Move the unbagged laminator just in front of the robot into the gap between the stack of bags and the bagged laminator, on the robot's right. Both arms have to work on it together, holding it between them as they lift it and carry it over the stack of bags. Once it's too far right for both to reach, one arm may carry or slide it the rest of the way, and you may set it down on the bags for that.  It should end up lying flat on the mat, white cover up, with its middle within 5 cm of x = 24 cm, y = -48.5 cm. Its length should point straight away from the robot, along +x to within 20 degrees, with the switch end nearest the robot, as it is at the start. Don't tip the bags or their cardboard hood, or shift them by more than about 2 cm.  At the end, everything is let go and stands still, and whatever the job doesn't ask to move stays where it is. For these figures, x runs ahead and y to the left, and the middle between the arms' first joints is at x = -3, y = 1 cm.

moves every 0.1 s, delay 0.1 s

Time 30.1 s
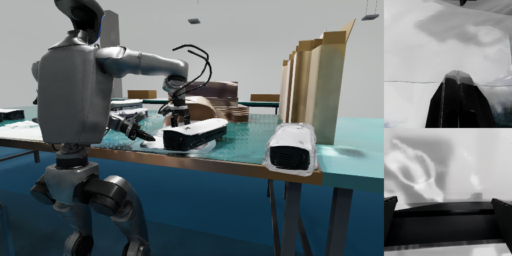C511 R489550469510600500551495586082e486489428 L462555460590543505506499400000e376534455

R539498491503496493500 L496508500
R537500489502495494500 L496507500
R537500489502495494500 L496507499
R539500489502496494500 L496507499
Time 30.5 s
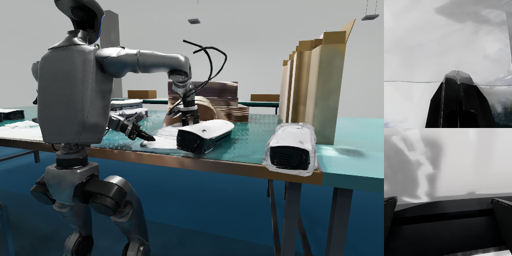C511 R500550466513599505544490589082e487487423 L461555460590543505506499400000e376534455

R539501489503496494500 L496508500499500503500
R500500500500500500500 L500500500500500500500
R500500500
R491499501
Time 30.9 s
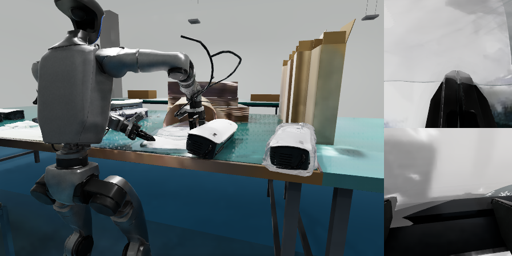C511 R505551465513599507541488590082e487486421 L461555460590543505506499400000e376534455

R493501502
R496500501
R497500502
R498500502
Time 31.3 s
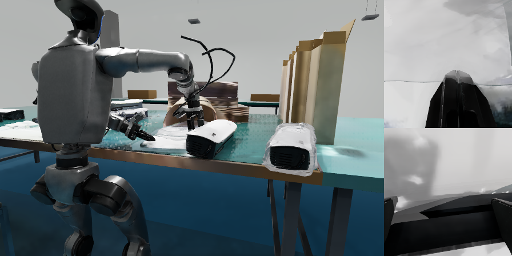C511 R504551464514599506543489589082e487486421 L461555460590543505506499400000e376534455

R499500502
R499500502
R502502502500499498500 L499503500
R505505501500499497500 L498505500
R511505499500499495500 L498505499
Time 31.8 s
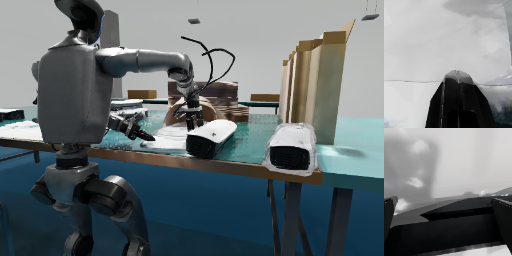C511 R503551465513599506543489590082e487486421 L461555460590542505506499400000e376534455

R516505495500499494500 L498505500
R518504493500498496500 L498505500
R521503491500498496500 L498504500
R525502488500499495500 L498504500
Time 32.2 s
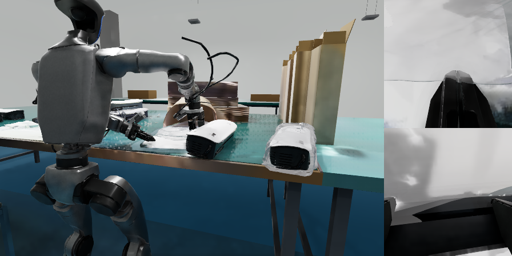C511 R505552465514599508538487591081e487487421 L461555460591541505506499400000e375534454

R529502487500500494500 L498504500
R531501485500501493500 L498504500
R532501484500501493500 L498504500
R531501484500501493500 L498504500
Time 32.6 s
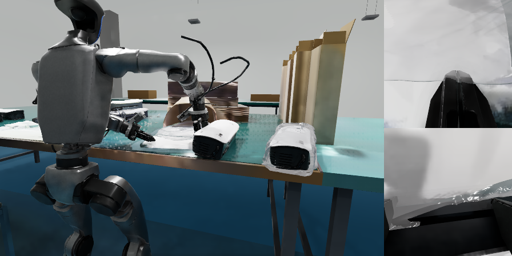C511 R510553464514598512534484593081e487487421 L461555460591541505506499400000e375534454

R531499484500501494500 L498504500
R531498485500502494500 L498504500
R530499486500503494500 L498504500
R529500488500503494500 L498504500
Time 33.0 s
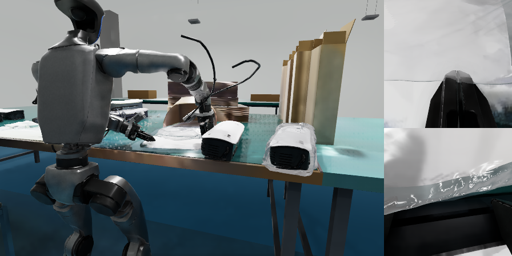C511 R516554462516598515531481593081e487487420 L461555460591541505506499400000e375534454

R529500487500504493500 L498504500
R526498487499504494500 L498504500
R523498487499504494500 L498504500
R522498487499504495500 L498504500
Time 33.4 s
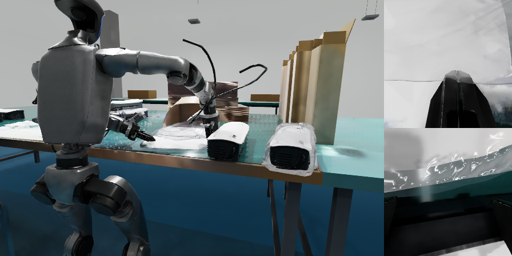C511 R521555461518597517531478593081e486489421 L461555460591541505506499400000e375534454

R522498488499504495500 L498504500
R522498487499504494500 L498504500
R522497487499504494500 L498504500
R521497487499504494500 L498504500
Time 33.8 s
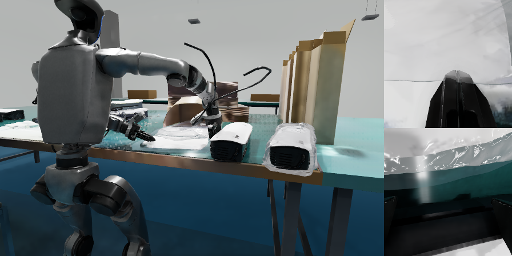C511 R524556461519596519531476592082e486491422 L461555460591541505506499400000e375534454

R518497488498504495500 L498504500
R516496488498504495500 L498504500
R514496489497504496500 L498504500
R513496489498504496500 L498504500
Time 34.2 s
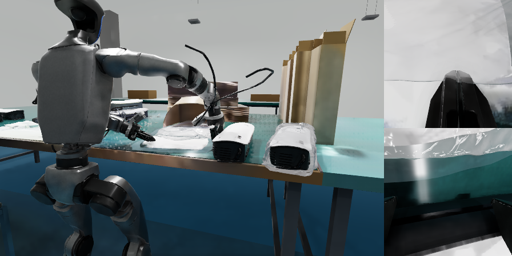C511 R525556461520596519531475592082e486491423 L461555460591541505506499400000e375534454

R513496489498504496500 L498504500
R512496490498504496500 L498504500
R513496489498504496500 L498504500
R511497490498503496500 L498504500
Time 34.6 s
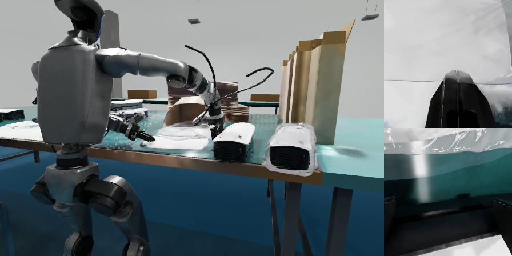C511 R526555460520596519531475592082e486491423 L461555460591541505506499400000e375534454

R510497491498503496500 L498504500
R508498492498502497500 L498504500
R505499494498502499500 L498504500
R503500495 L498504500
